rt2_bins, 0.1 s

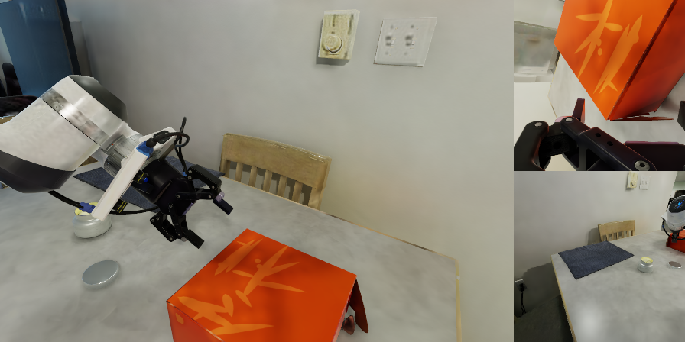R 606 -161 120, 24 -78 -58, -36 48 -80, 88. Camera 321 -436 416, 76 51 -41, 57 -82 3

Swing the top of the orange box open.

0 130 128 128 125 125 124 0
